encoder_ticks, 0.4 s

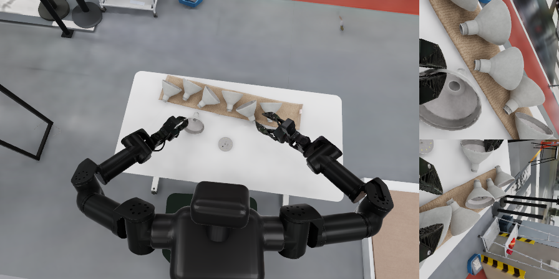R joints -40 -78 65 -110 -56 -1 9, 509 -210 190, 65 64 -41, 74 -66 14, 45. L joints -45 58 -73 -100 49 15 4, 541 154 68, 66 -49 -57, -69 -70 -19, 5. Camera 13 33 1354, 31 -1 -95, 2 -100 1
1598,1164,2783,795,1415,2032,2151,45,1538,2706,1220,911,2610,2215,2089,5

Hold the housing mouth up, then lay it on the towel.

1679,1148,2825,847,1604,1715,2200,57,1508,2781,1242,807,2665,2270,2081,0
